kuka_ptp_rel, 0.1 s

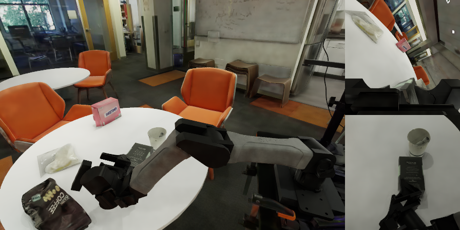R joints 22 171 123 24 71 -35, 596 57 82, 63 -77 -13, -36 -43 83, 74. Camera 224 456 573, 31 -82 -49, -94 -35 -3

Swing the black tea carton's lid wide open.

PTP_REL {A1 -0.05, A2 -1.08, A3 -1.38, A4 0.07, A5 -0.03, A6 -0.10}
